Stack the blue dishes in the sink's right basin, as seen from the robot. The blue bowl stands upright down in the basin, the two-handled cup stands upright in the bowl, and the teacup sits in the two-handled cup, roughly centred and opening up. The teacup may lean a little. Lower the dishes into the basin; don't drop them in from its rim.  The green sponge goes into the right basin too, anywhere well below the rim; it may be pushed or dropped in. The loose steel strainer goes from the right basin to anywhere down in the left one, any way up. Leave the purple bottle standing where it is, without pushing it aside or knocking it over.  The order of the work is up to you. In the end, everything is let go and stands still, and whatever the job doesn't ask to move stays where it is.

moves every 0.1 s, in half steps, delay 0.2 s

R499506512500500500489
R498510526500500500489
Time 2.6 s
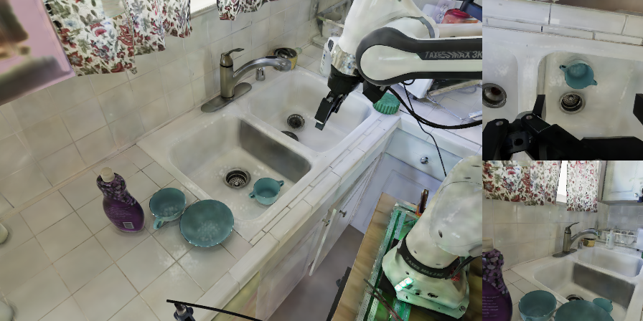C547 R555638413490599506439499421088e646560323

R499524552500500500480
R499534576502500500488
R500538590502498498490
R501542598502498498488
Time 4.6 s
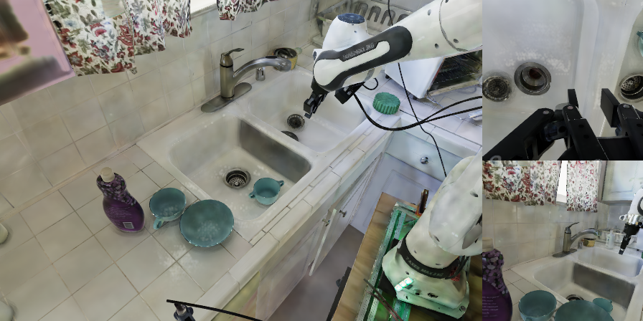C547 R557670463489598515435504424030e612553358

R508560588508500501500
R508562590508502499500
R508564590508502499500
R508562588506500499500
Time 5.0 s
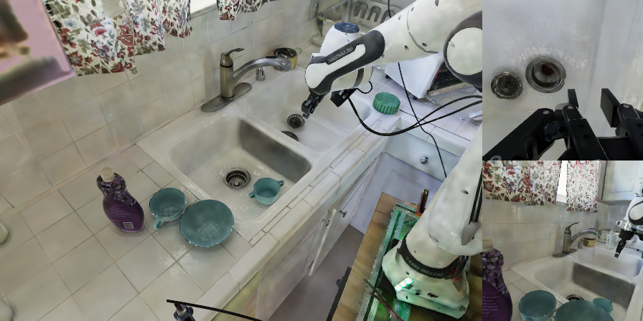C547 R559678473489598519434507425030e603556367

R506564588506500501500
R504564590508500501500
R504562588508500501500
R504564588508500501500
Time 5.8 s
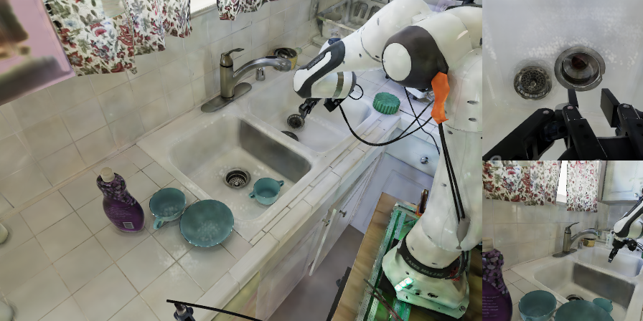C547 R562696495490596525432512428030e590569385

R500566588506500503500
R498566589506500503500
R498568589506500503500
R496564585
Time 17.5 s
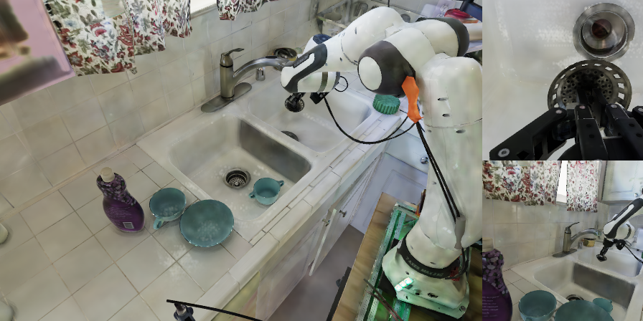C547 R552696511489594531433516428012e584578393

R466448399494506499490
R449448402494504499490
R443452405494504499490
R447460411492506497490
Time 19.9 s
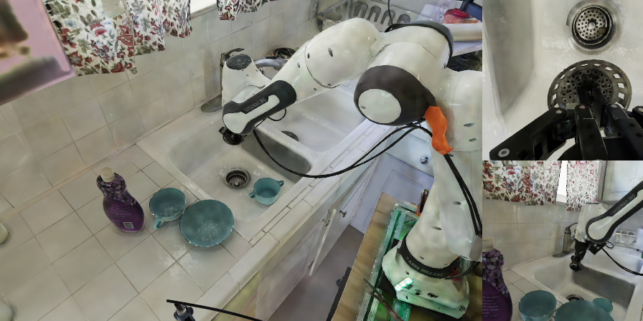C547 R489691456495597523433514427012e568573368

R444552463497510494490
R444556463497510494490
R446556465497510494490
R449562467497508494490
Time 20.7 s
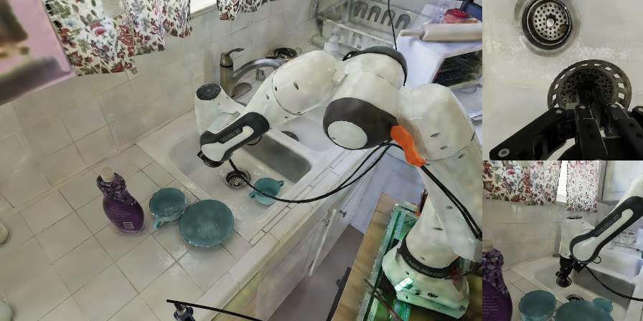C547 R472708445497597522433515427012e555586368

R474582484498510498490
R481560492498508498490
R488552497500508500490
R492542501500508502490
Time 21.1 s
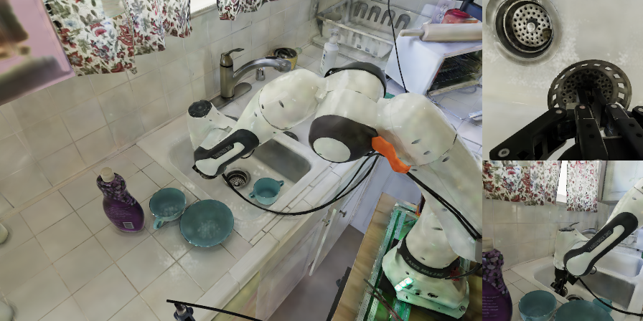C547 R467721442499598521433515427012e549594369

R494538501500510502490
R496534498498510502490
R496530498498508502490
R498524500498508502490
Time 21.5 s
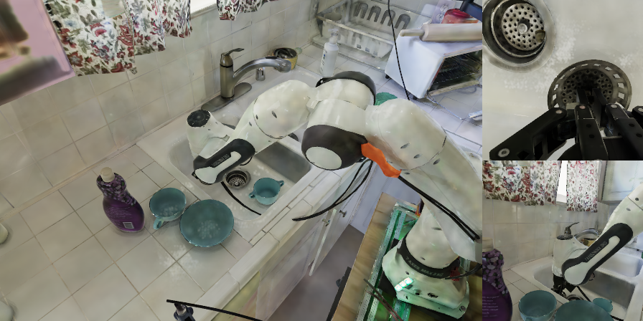C547 R466728441500598522433516427012e547599370

R498520500498508502490
R498518500498508502490
R498518498498508502490
R498518498498508500490
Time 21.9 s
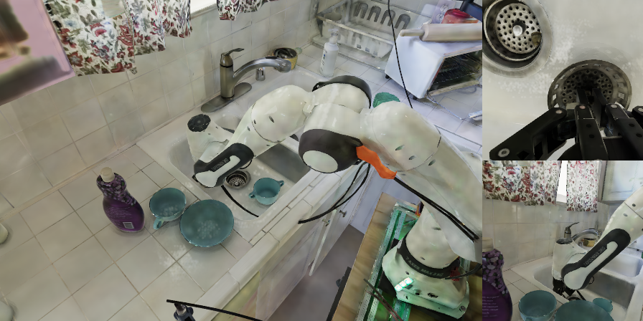C547 R466732442500598522433516427012e546602370

R500512498498508500490
R500508498498508502490
R500502498498508502490
R500500498498508502490
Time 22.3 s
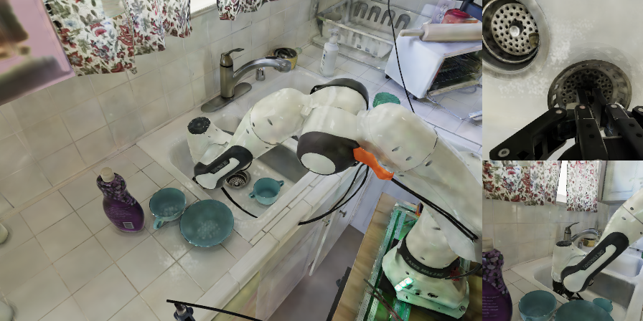C547 R466734442500598522434516427012e545604371

R500498498498508500490
R502500498498508500490
R502500498498508500490
R504500498
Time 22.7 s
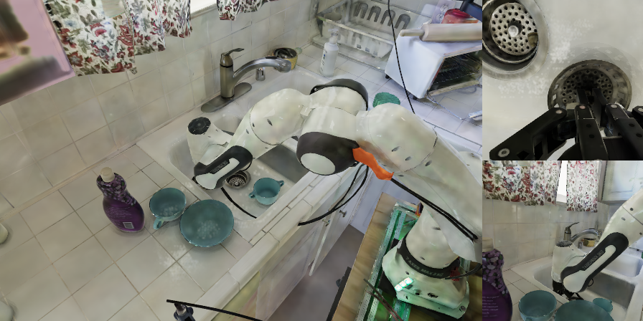C547 R466734442499598521433515428012e545604371

hold
hold
hold
hold
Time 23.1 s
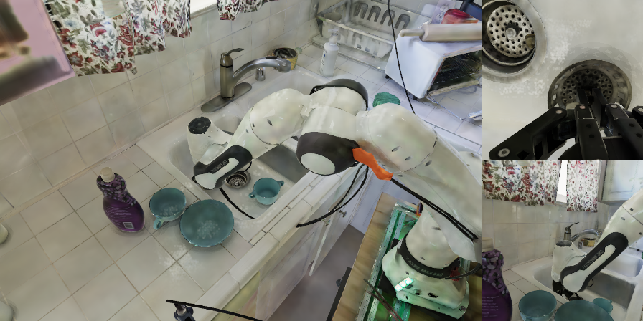C547 R466734441499598521431514430012e545604371

hold
hold
hold
R500500500502500500519
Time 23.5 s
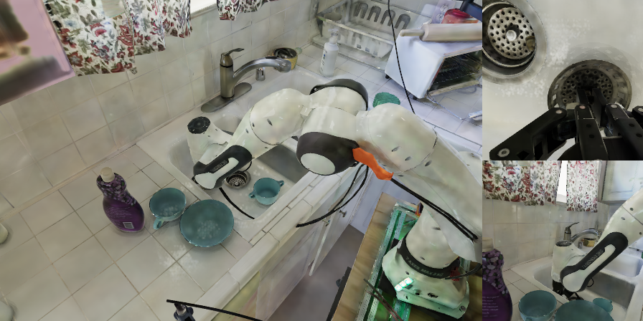C547 R466734441500598520430515430012e545604371

R500500500502500500519
R500500502502500500519
R500500500502500500509
hold
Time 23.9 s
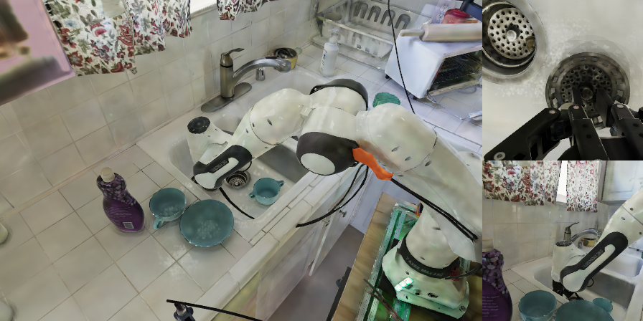C547 R466734441500598520430515430026e545604371

hold
hold
hold
hold
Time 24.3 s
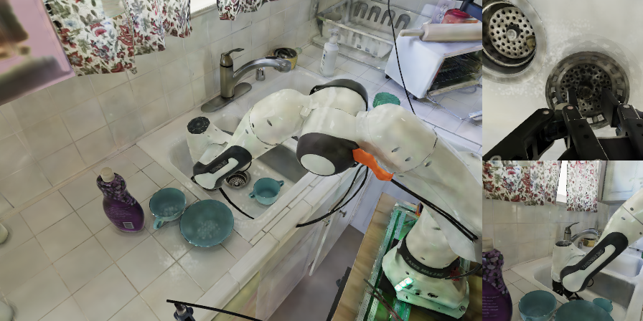C547 R466734441500598521430515430030e545604370

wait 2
R500486500
R500472498
R501430492
R502392484498498502500
R515366466492498503500
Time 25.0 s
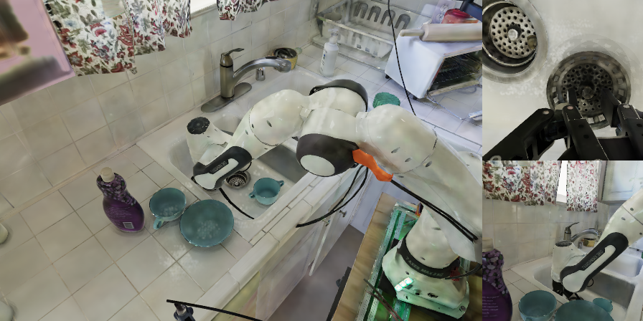C547 R466733442500598522430516430030e545603370

R530354451488498501500
R546358437482496504500
R553366427478494506500
R560376414473492509500
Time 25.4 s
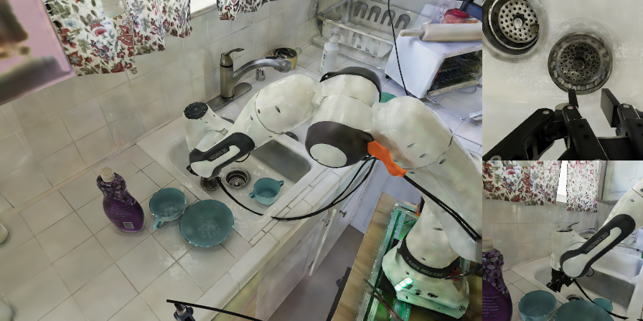C547 R464717440497598521429513431030e549594368

R561382406469492511500
R563386402467490513500
R565386399465490515500
R566386395465490517500
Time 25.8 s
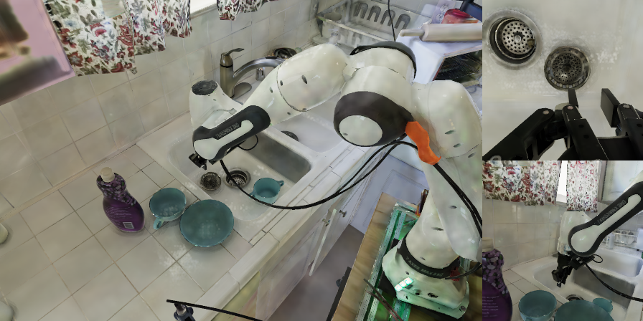C547 R468700431493599511428502430030e560579365

R568388391466490519500
R570390385466490519500
R569394379466490519500
R565410383472490519500
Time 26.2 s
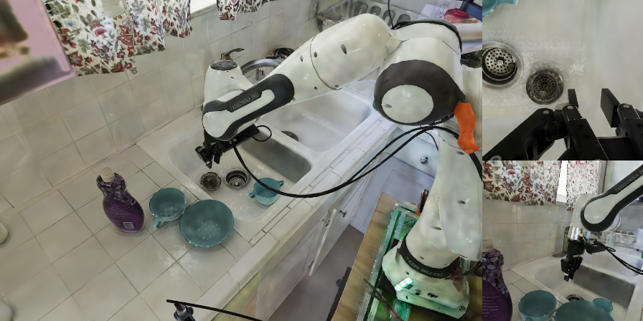C547 R475686419485599494429485431030e573567363

R560424390477492516500
R555438400481492514500
R549452401483494514500
R545462401485494511500
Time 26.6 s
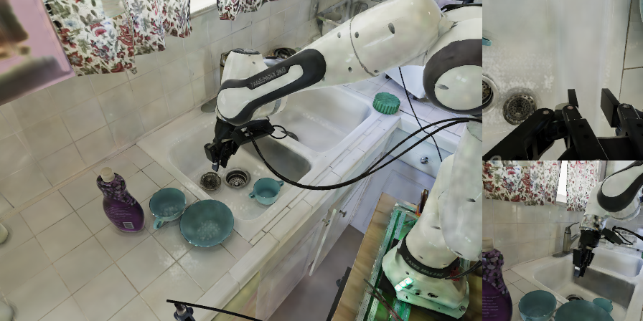C547 R481674403477595480432470434030e586559359

R542468408489494511500
R533474429493494509500
R526484439497494508500
R519492450499494508500
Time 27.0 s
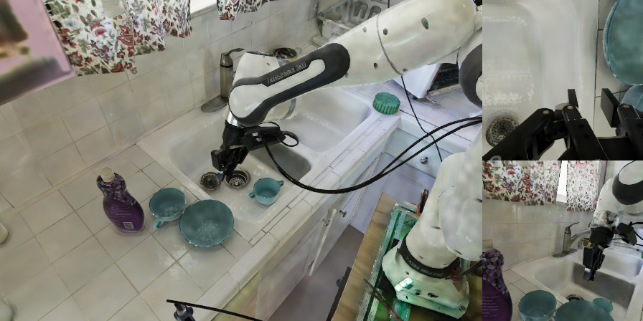C547 R485670390474592472433462436030e594556355

R516498454501494508500
R512500461501494508500
R509498467503496508500
R508496473503496508500
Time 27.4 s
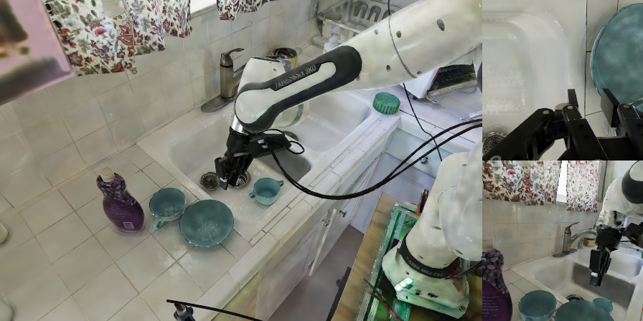C547 R488670383473591469434460437030e598554352

R506492475503496508500
R506492477503496508500
R506492477503496508500
R506492481503496508500
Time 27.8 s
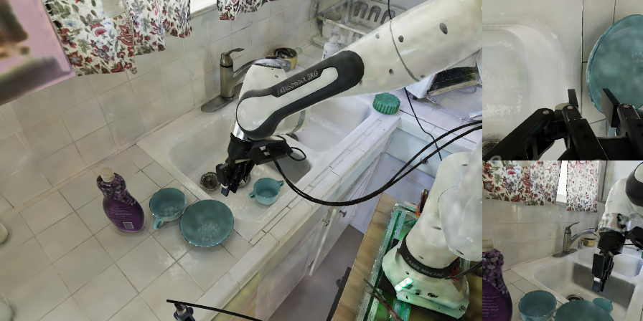C547 R488672379473591469434459437030e598554352

R505490485503496508500
R505488491505496508500
R504486496505496508500
R504486496505496508500
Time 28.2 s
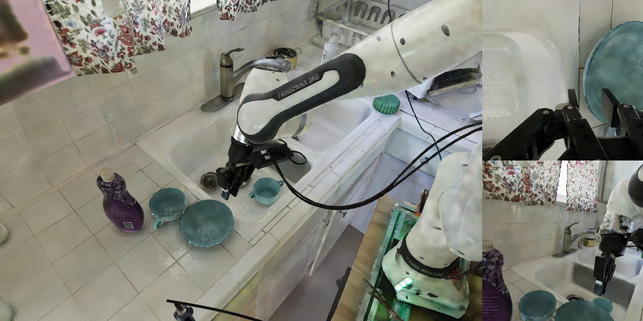C547 R489672377473591468434458438030e599554351

R504486496505496506500
R504488496503496506500
R504490498
R504496502
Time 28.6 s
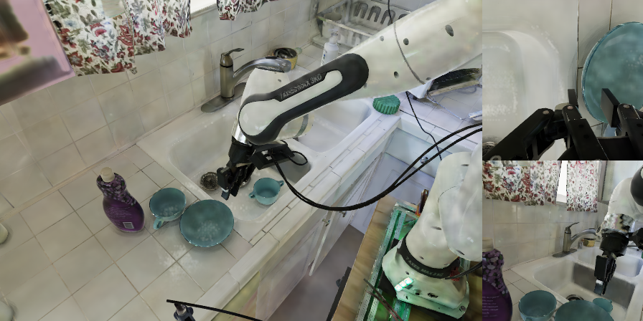C547 R489672376472591469435458436030e600554351

R502500504
R500502504
R498502504
hold
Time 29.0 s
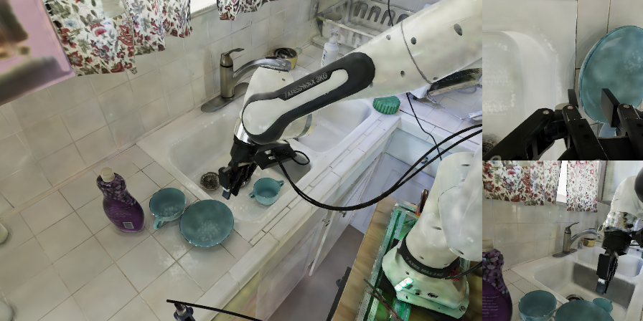C547 R489670376470590469437457435030e602553350

hold
hold
hold
hold
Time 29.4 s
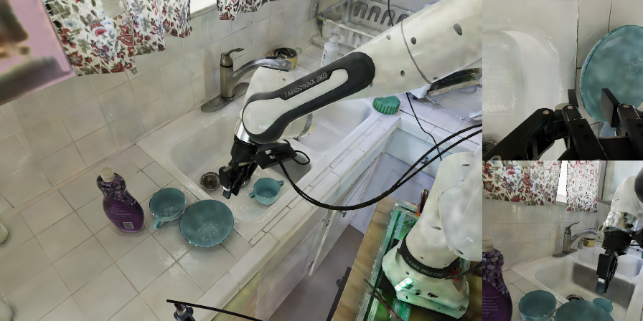C547 R489671376470590469437457436030e602553350

hold
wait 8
R495518494
R491536489
R487548485
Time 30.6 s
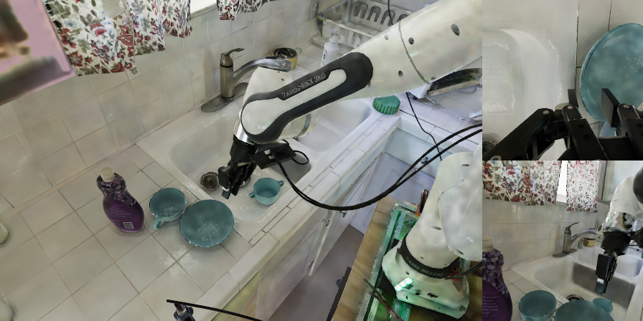C547 R489671376470590469436457436030e601553350

R485550487
R485546489
R487530493
R487522495
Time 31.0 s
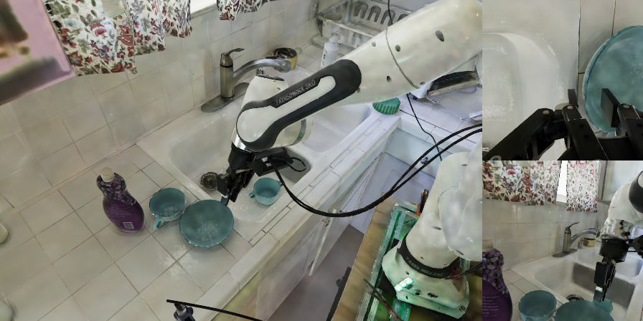C547 R488677374471590468436457436030e597554351

R487516495
R489516493
R489518493
R489520491
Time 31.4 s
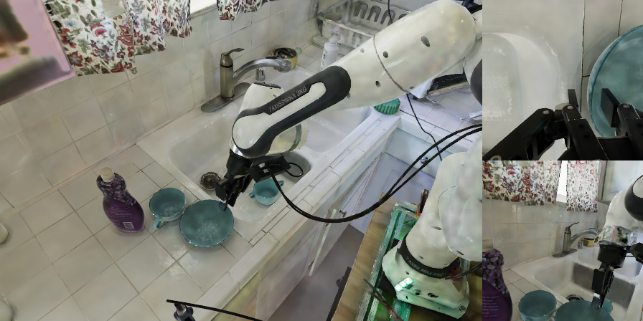C547 R487680374471590468436457436030e594555352

R489520493
R491516495
R494510497
R494504499
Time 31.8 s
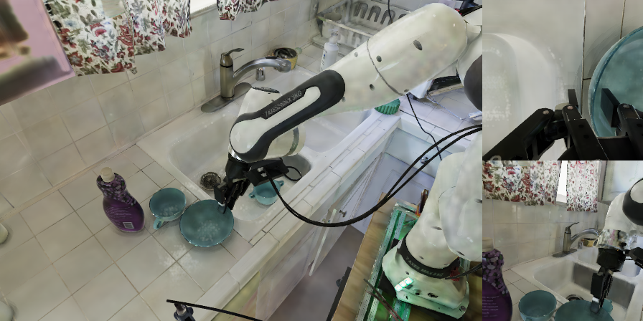C547 R486683373471590468436457436030e592556352

R496500498
R496500498
hold
hold
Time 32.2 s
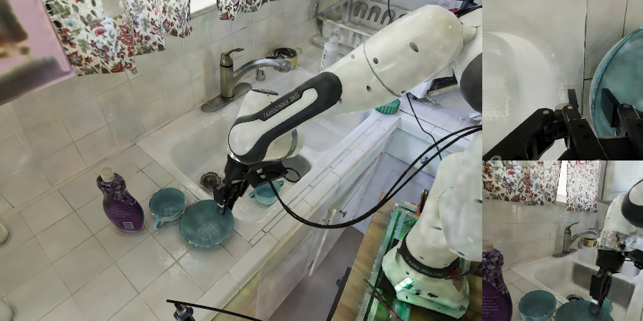C547 R485684373471590468436457436030e591556353

hold
R504502502
R506502501
R504500502
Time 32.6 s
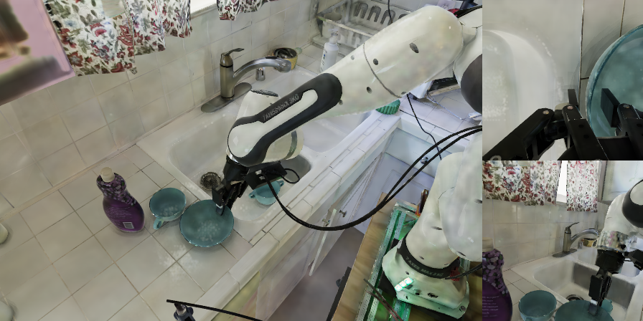C547 R484684372470590469437457436030e591556352

R504500500
hold
hold
hold
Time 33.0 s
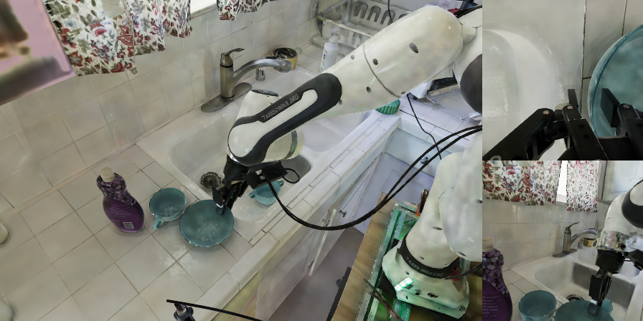C547 R485684373471590469436457436030e591556352

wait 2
R502498500500500500471
R502498500500500500471
R502498500500500500474
R502498500500500500484
R502498500500500500493
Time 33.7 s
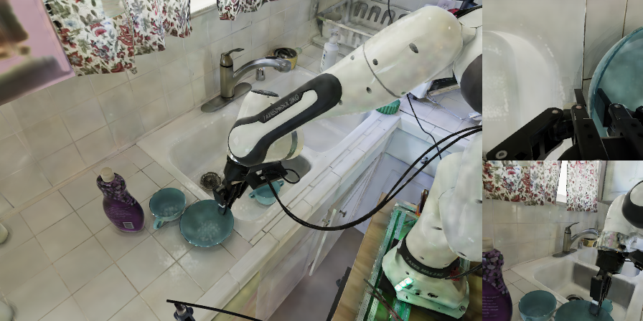C547 R485684372471590469436457436012e591556352

hold
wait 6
R500466502
R502432504
R520404524
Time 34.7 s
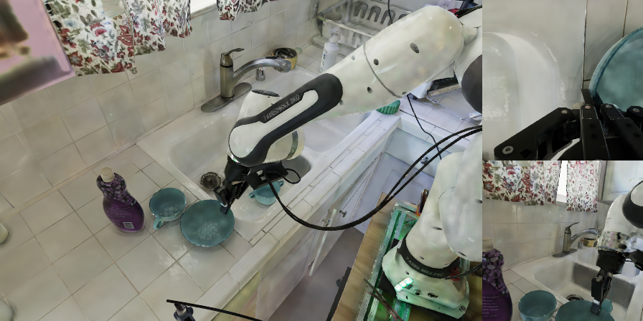C547 R485684372471590469436457436003e592556352

R540386542
R556398559
R565420568497504494498
R564444566497504494498
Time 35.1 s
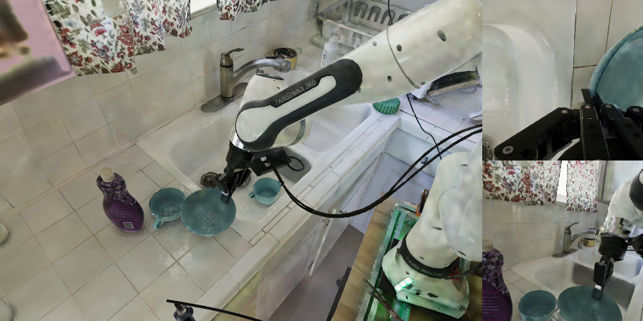C547 R487672376469590470438456434003e599554351

R566464566499502492498
R566474566499500492498
R564478566499498492498
R565480570499498494498
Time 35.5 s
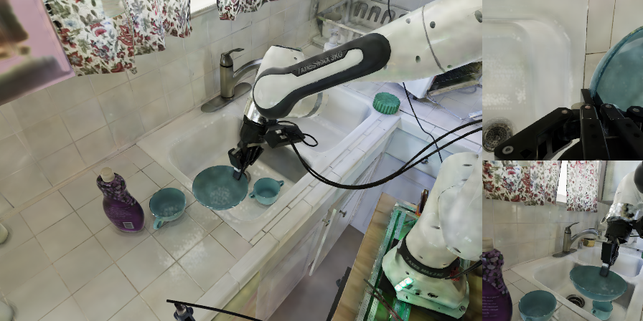C547 R495662387468590469437456436003e608552350

R565482574
R563484574
R563488576
R564490578499496494498
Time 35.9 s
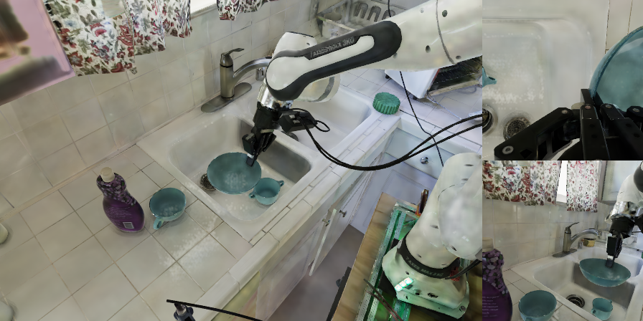C547 R504660397469590469436456437003e612552350

R560492579499496494498
R560496581499496494498
R560500583499496494498
R558504583499496494498
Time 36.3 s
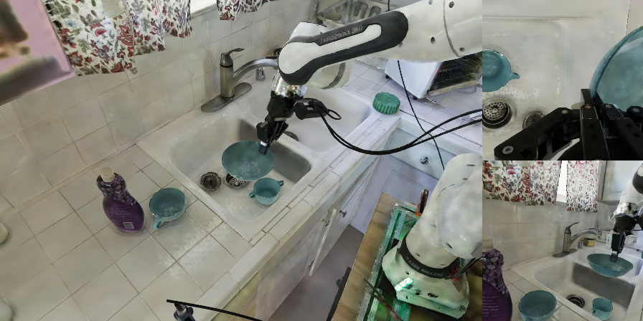C547 R514659407468590469436456437003e614552351

R558510585499498492498
R557516589499498492498
R556518587499496492498
R557520589499496492498
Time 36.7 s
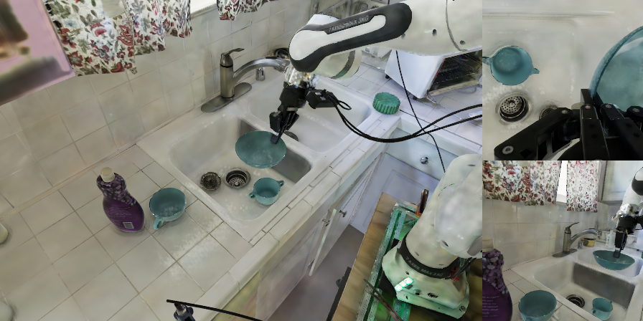C547 R523659418467589469437455437003e614552352

R559520591499496490498
R557520589499496490498
R559520591497496490498
R559520591497496490498
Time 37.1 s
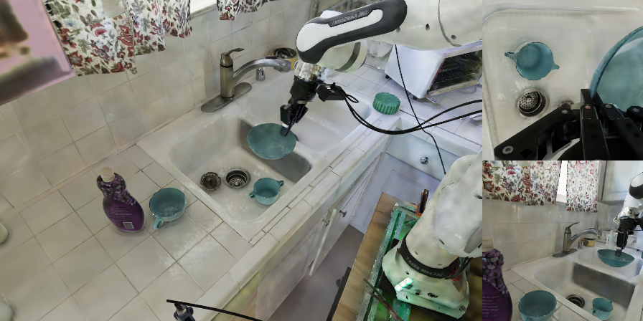C547 R531661429467589469436455437003e612553356

R559520591497496490498
R561520591497496492498
R561520593497496492498
R559520589497496492498
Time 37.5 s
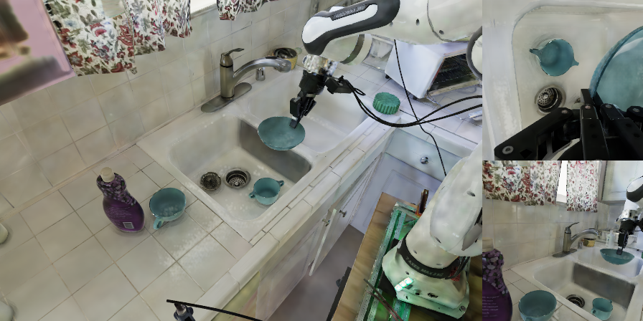C547 R540663440468590469436455437003e608554361

R557522591497496492498
R557522591497496492498
R553524589495496494498
R553526589495498494498
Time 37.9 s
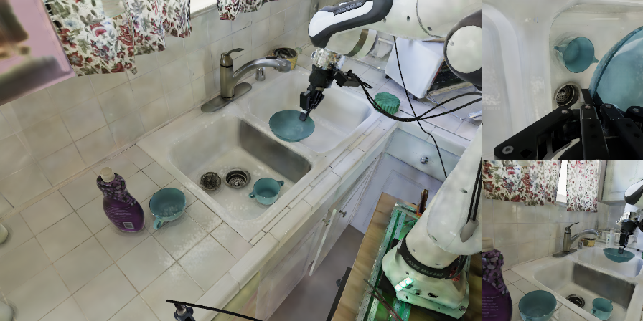C547 R550665451469590469436457437003e605556367

R553530589493498495498
R550532588494498497498
R549536590494498497498
R549540590496498496498
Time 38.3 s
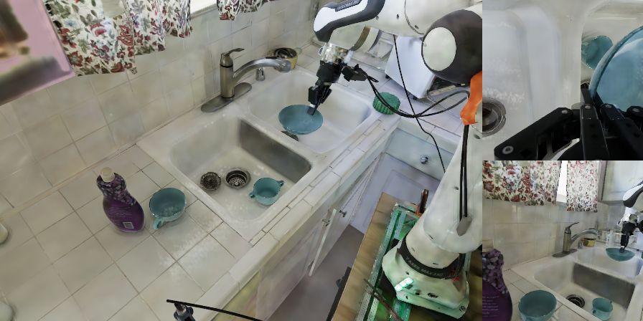C547 R559668462470590469436457436003e601560374

R546542588496498496498
R544550586494498497498
R542558584494498497498
R540562581494498497498
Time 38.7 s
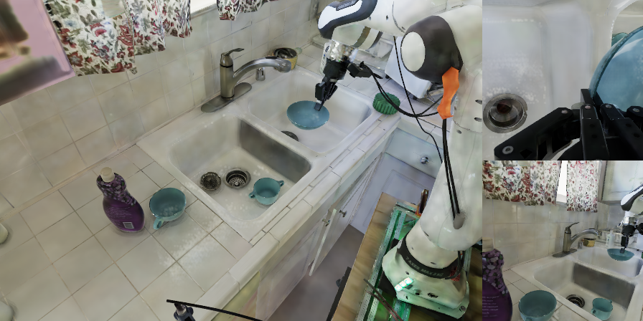C547 R567672473471591469435458436003e598565383

R533574575494498497498
R529584570494496499498
R524588564494496499498
R517596555494498499498
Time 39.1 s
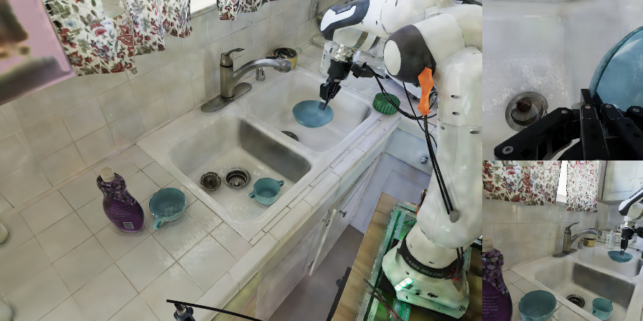C547 R574679483472591469435458437003e595572392

R512602545494498499498
R506604540494498501498
R501608536
R499612532
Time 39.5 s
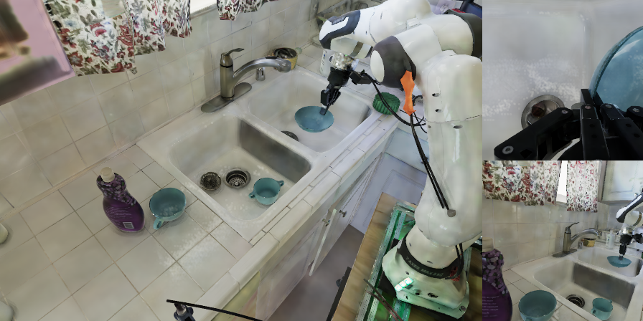C547 R577691488473591468435458437003e594580401

R498608526
R496586522
R494574519
R494564517
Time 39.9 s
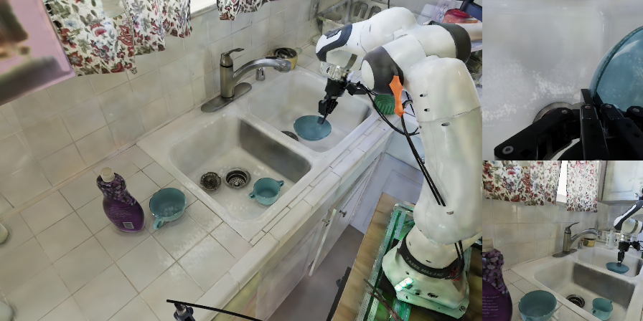C547 R578704491473590467435457437003e593588406

R493560513
R493556511
R495552511
R495548511
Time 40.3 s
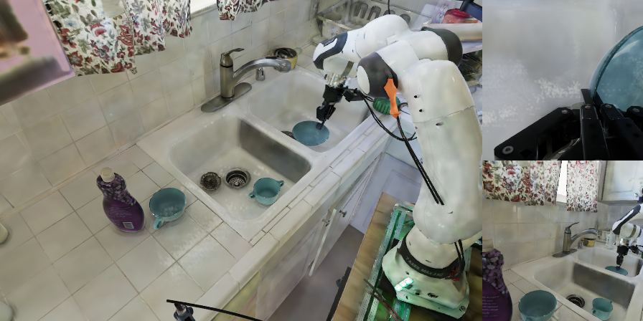C547 R578711491473590467435457437003e592592409

R495544511
R495544511
R495542509
R495542509
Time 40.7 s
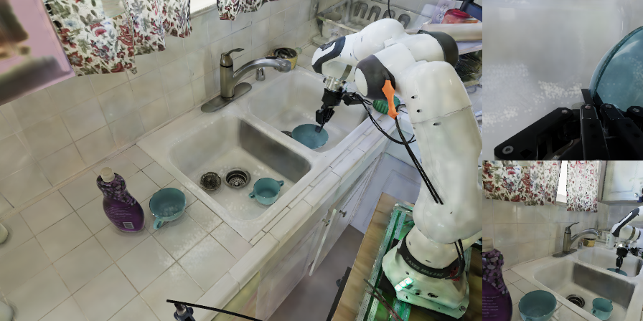C547 R578715491473590467435458437003e592594410

R495536509
R495530509
R495526511
R495524509
